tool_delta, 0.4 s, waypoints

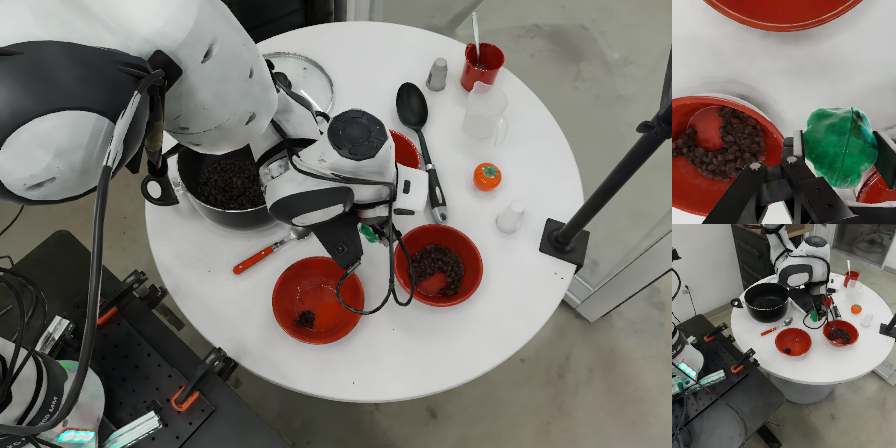R 65 842 427, 12 98 13, -58 -4 81, 52. Camera 950, 0 89 46, 100 0 0

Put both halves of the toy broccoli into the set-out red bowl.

R623469482500496499459
